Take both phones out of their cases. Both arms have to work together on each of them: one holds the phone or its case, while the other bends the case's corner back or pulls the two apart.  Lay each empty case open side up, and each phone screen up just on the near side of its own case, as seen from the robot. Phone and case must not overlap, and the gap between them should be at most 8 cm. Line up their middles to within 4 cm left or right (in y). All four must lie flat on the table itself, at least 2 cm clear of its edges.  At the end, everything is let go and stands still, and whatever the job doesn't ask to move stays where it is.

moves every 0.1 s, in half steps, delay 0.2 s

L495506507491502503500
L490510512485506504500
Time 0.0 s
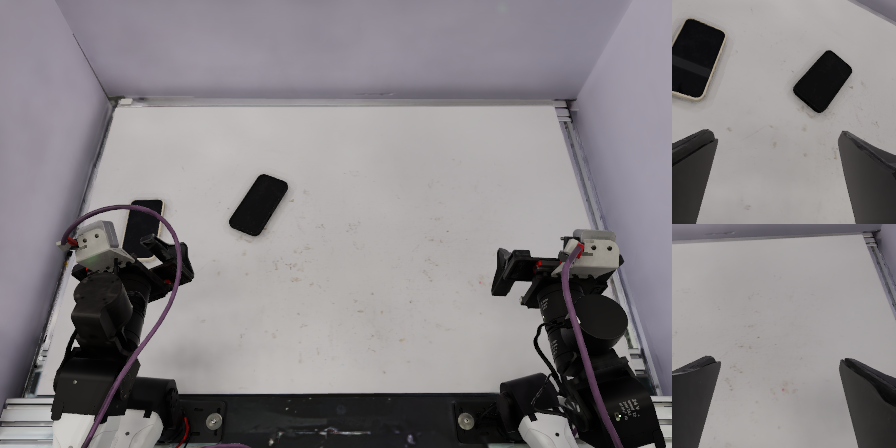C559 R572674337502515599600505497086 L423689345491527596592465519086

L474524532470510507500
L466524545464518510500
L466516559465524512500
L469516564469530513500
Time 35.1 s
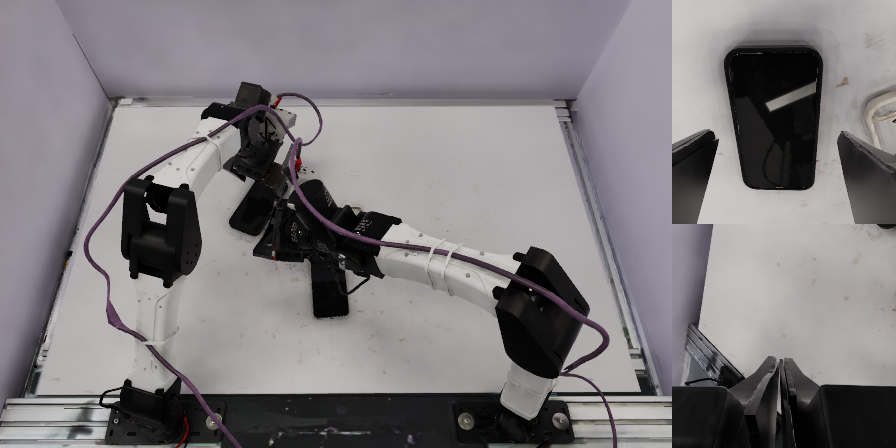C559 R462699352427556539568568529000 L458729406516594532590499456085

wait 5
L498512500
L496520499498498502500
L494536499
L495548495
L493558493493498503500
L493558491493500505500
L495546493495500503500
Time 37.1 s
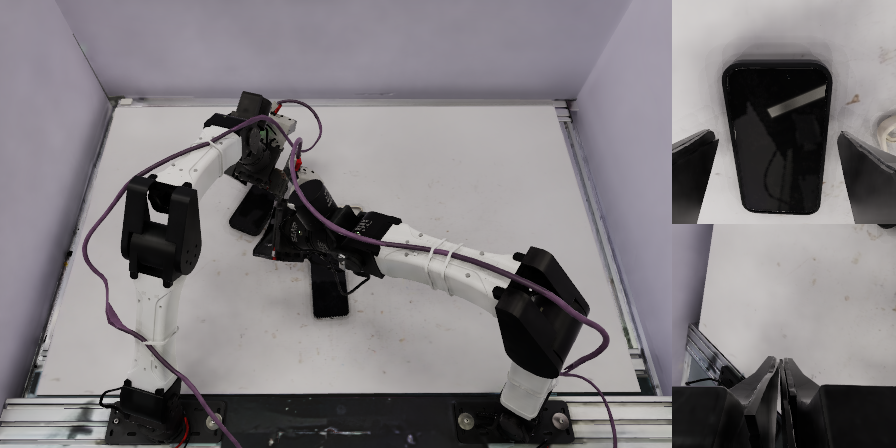C559 R462699352427556539568568529000 L458734407516593534590501457085

L496538489493500503500
L496538487491500503500
L496538485491500503500
L494538485491500503500
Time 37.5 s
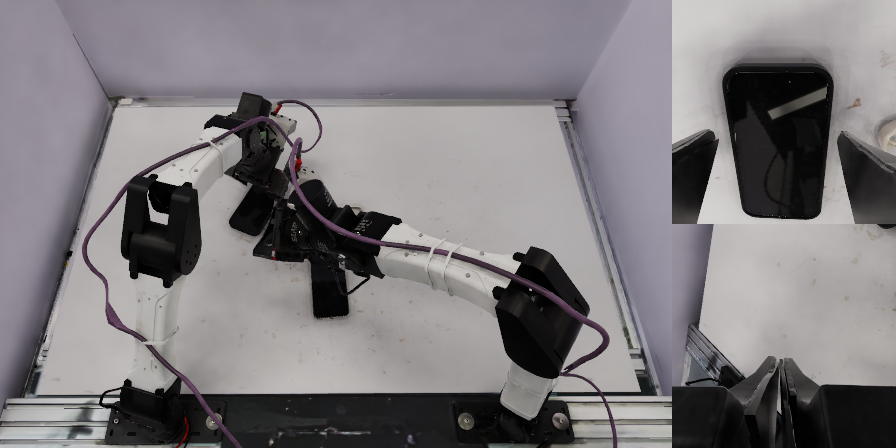C559 R462699352427556539568568529000 L458735408516592535590501457085

L494538485491500503500
L496534485491500503500
L497526491493500503500
L499520496
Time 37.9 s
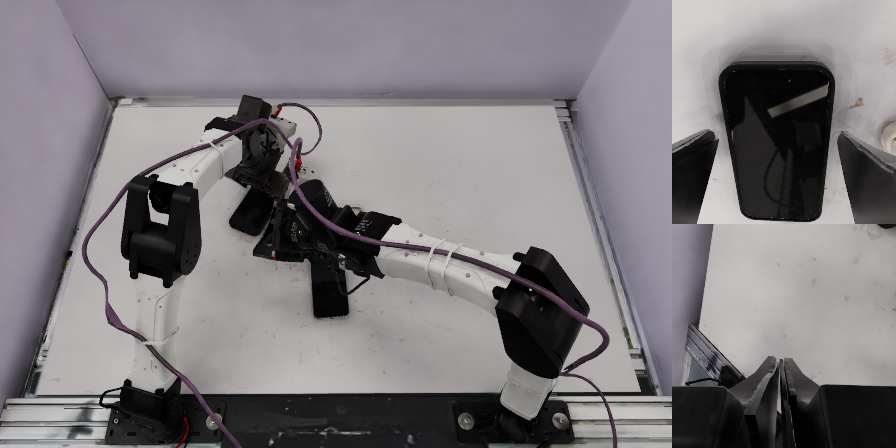C559 R462699352427556539568568529000 L458737407516593534590501457085

L499520496
L499514496
L500504498
hold
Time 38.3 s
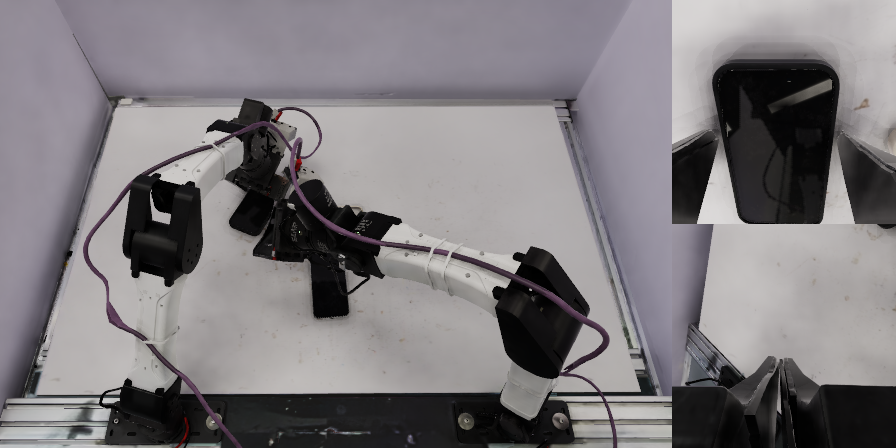C559 R462699352427556539568568529000 L457739406515593532590501457085

hold
hold
L502498500500500500460
L502498500500500500460
L502498498500500500460
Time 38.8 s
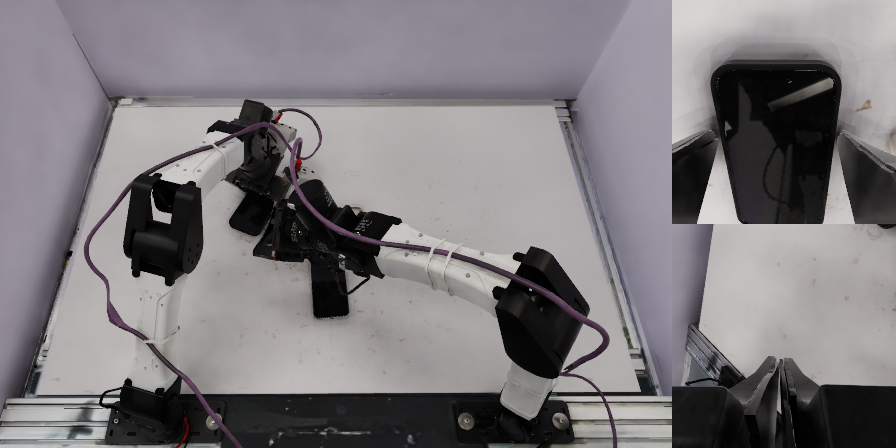C559 R462699352427556539568568529000 L457740406515594532590501457080

L500498500500500500460
L500498500500500500460
L500492500
L500486500
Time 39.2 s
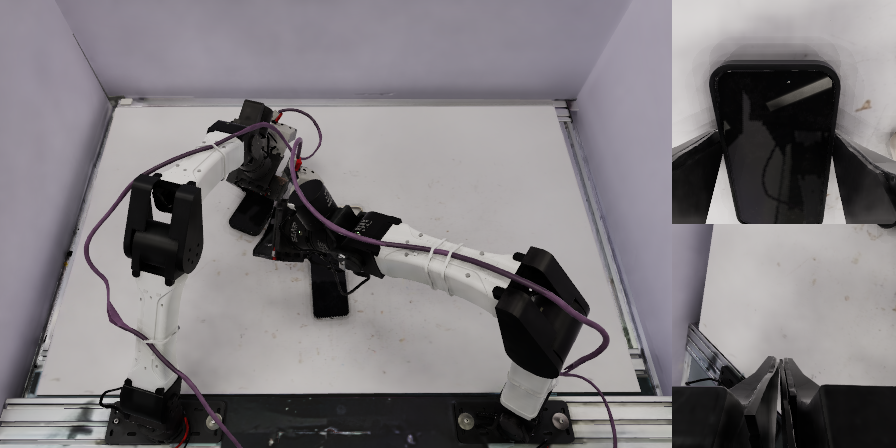C559 R462699352427556539568568529000 L457740406515594532590501457075

L500474500
L500462500
L500454500
L503448505
L503438505504496490490
L502428502503494482490
L500418498501488470490
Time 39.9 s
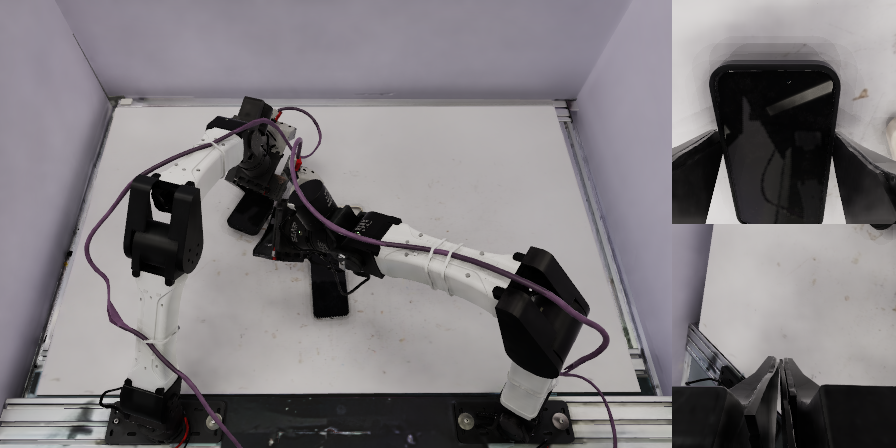C559 R462699352427556539568568529000 L457737405514595530590500457075

L501404496501482458490
L504392490503478446490
L511380484504476440490
R499504506 L517386470504478438490
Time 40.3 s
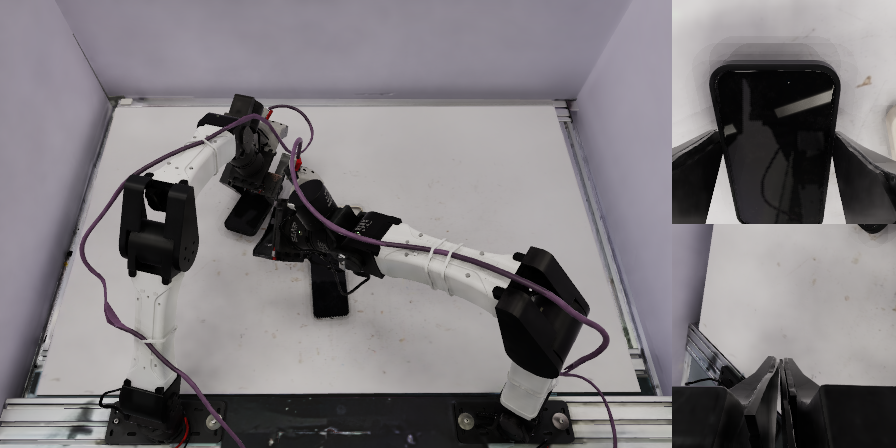C559 R462699352427556539568568529000 L455736404519595526592491463075

R496506512 L524398466505478436490
R487514526 L527418462503480436490
R481520539 L529428462505480436490
R481518539 L528432480509486449490
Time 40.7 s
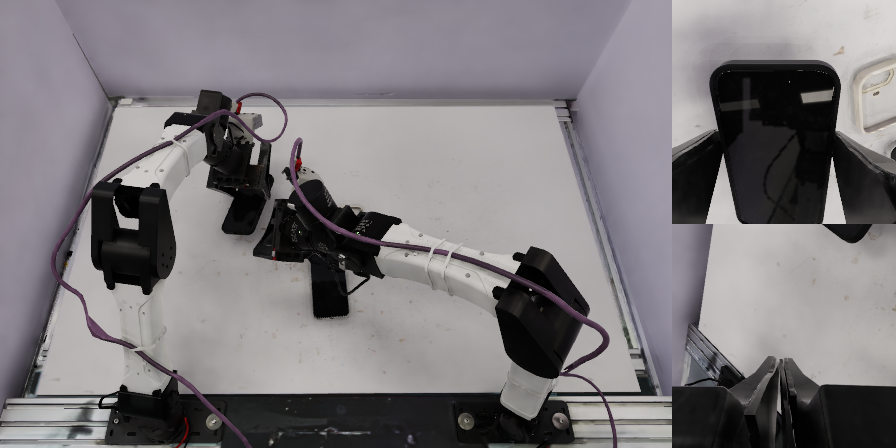C559 R462699352427556539568568529000 L453727398536589527592470476075

R478506545 L528434491512488451490
R477488543507498505500 L528434503514490454490
R472480544509498508500 L524438500514490454490
R475484540509498508500 L520440499513492460490
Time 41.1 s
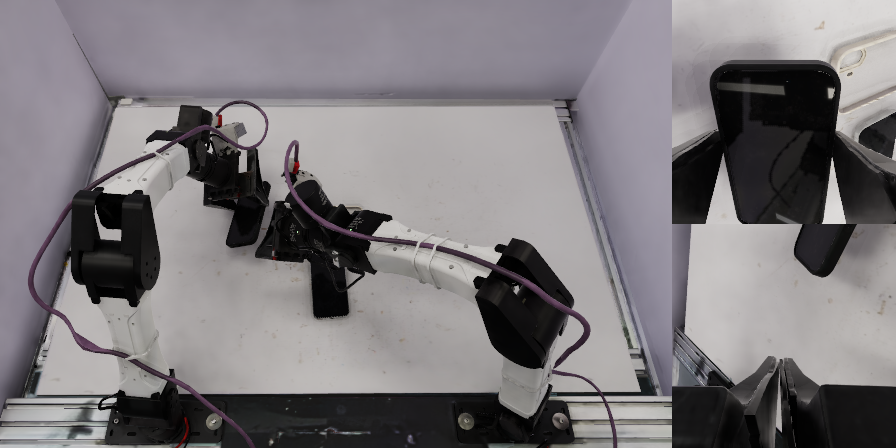C559 R462706355430560538570566525000 L453727393548583528587453487075

R480490537509498506500 L519438505514494464490
R480490533507496505500 L523436508514496466490
R480488535509496506500 L521436510514498468490
R480484535509498506500 L519438507513498470490
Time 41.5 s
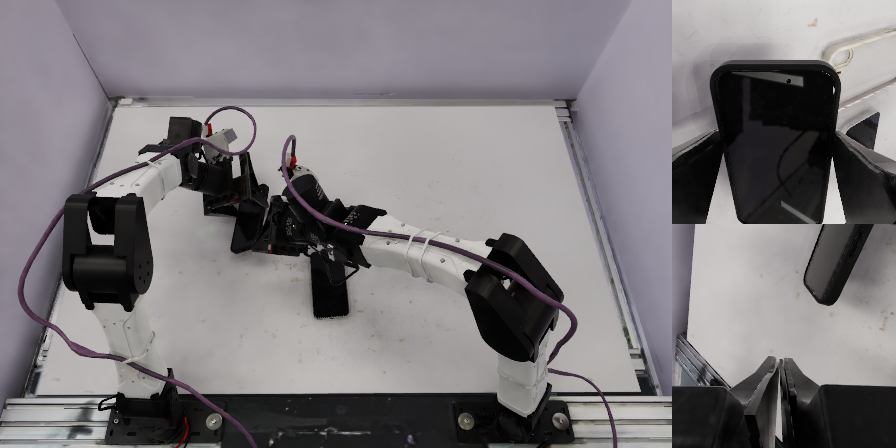C559 R460707358429559538570567525000 L453727391556577530582443494075

R483484532509498506500 L517438505515500474490
R483484530509498506500 L517438505514502478490
R485482528509498506500 L517436505515504480490
R485482526508498503500 L517436507515504482490
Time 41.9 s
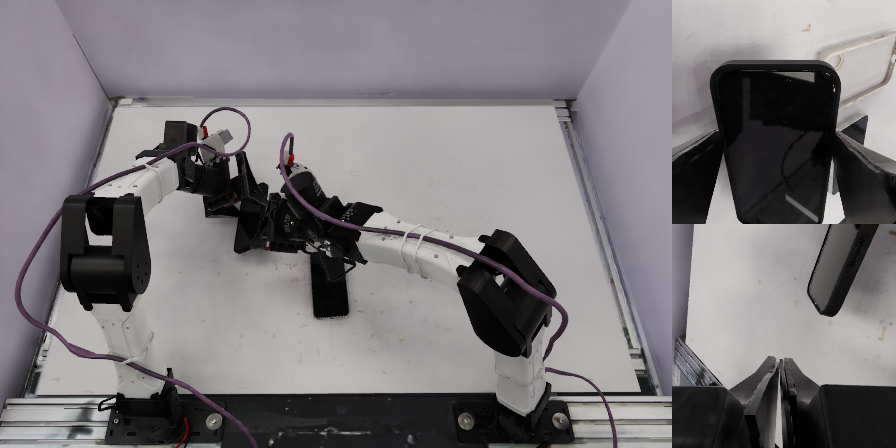C559 R459708360429559538570567526000 L453728391559574532579439497075

R486480524508498503500 L517438505515504484490
R486480520508498503500 L515442505513504486490
R491484517508498503500 L512458502508504487490
R491488517506498503500 L508482499503504492490
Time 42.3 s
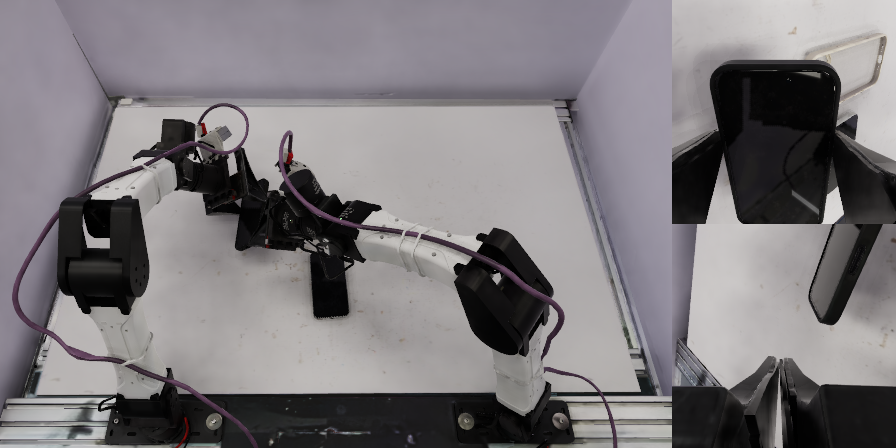C559 R458707361428558538569567526000 L454723392562571535577436494075

R493488515506498503500
R494490513 L500508500
R497494506 L500510500
R498496502 L500510500
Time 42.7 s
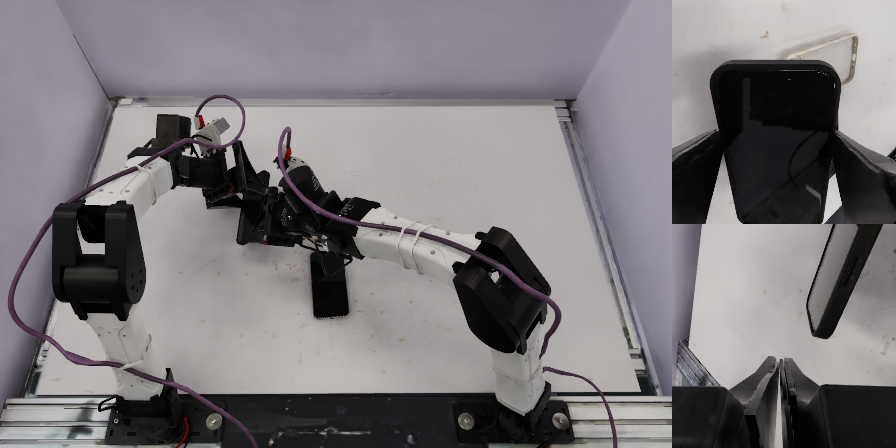C559 R457706363428557539568567528000 L456718392566566536573433491075

L500510500
L500510500
L500510500
L500508500
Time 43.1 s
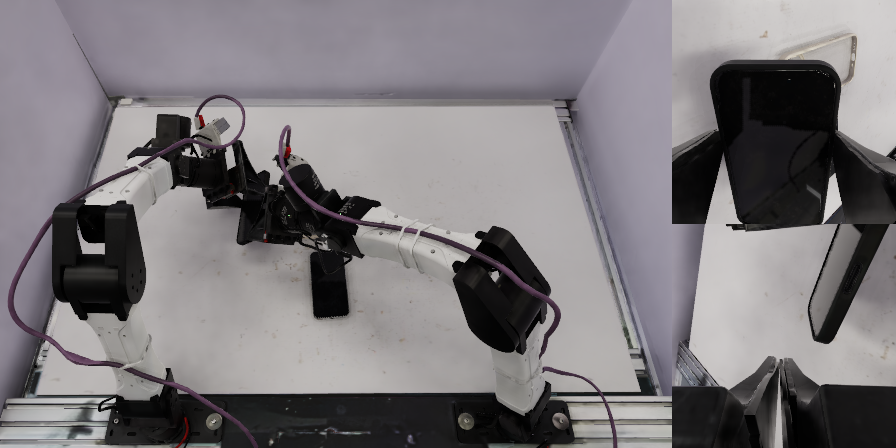C559 R457706364427556539568568529000 L456718392566566536573433491075

L500508500
L500508500
R500506502496504501500 L500508500
R499510506491506505500 L500508500
R500516512485510508500 L500506500
R502520514480514509500
R504520515478516510500
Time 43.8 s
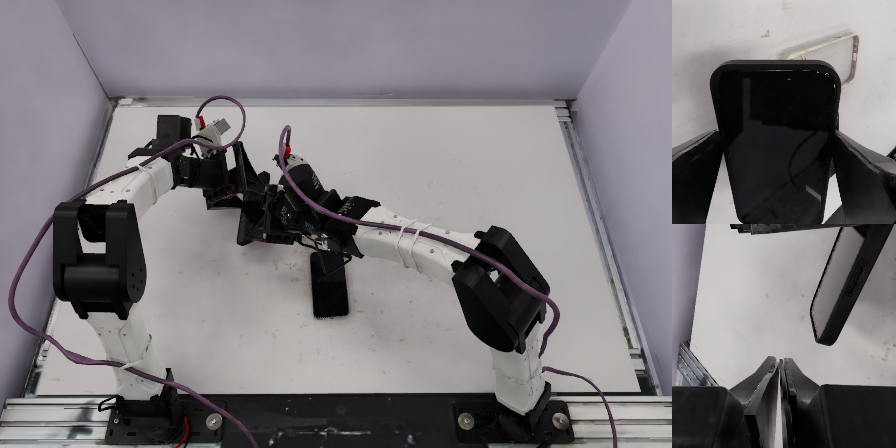C559 R457706364427556539567568528000 L456719392566566536573432491075

R503514509482512509500
R501514504482512509500
R504518503481512507500
R506524503479512507500
